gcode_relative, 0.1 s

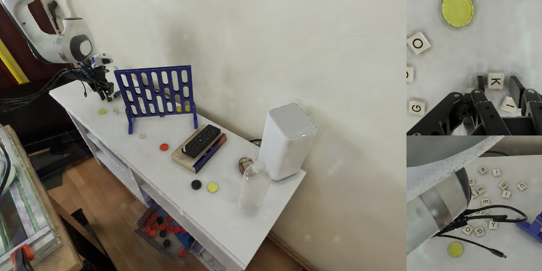R 447 353 13, 0 0 -100, -39 92 0, 37. Camera 182 -579 569, 50 51 -70, 70 -71 -3

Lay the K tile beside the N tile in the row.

G91 G1 X1.4 Y1.2 Z-1.0 A0.1 B-0.3 C0.0 S0.2
